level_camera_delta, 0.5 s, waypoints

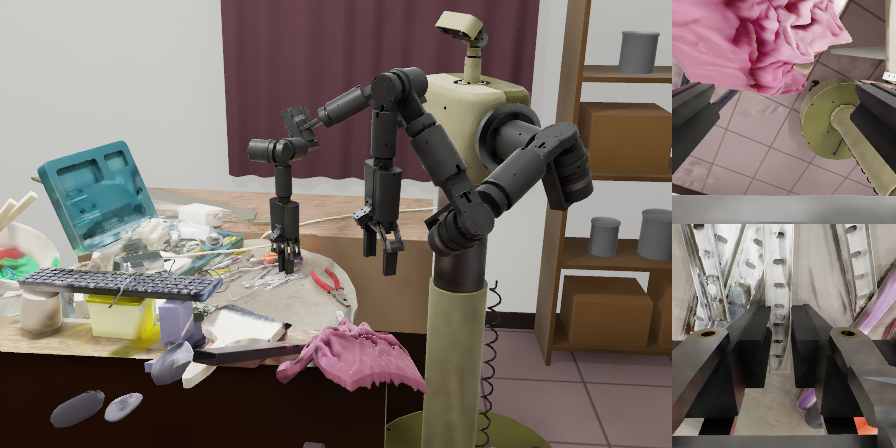R -142 842 1943, 1 100 1, -72 0 69, 13. L 83 564 1311, -2 100 0, -35 -1 94, 78. Camera 857, 0 34 94, 100 0 0

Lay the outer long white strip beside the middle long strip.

R498473502500500500495 L500500500500500500500
